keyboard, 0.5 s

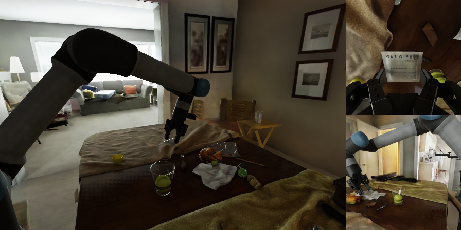R -9 339 785, -34 89 -32, 68 0 -73, 60. Camera 478, 0 26 96, 100 1 0

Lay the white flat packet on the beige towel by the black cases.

> d48 f29 s87 x10
